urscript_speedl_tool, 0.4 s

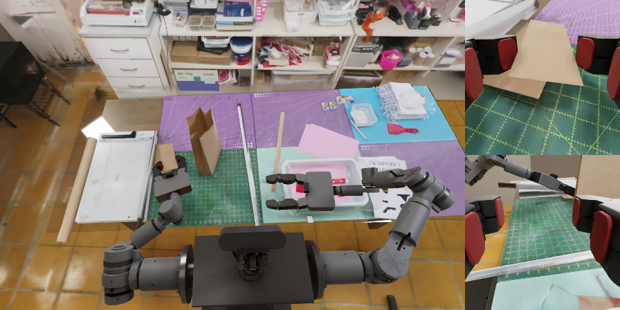R 146 1153 467, -98 18 7, 8 4 100, 106. L -397 1286 708, -31 41 86, 95 3 32, 56. Camera 1325, -2 86 50, 100 2 0

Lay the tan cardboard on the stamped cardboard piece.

speedl(in_tool([0.000, 0.000, 0.000, 0.00, 0.00, 0.00]), a=5) # right
rq_move(0) # right
speedl(in_tool([-0.011, -0.003, 0.009, 0.01, -0.01, 0.01]), a=5) # left
rq_move(46) # left
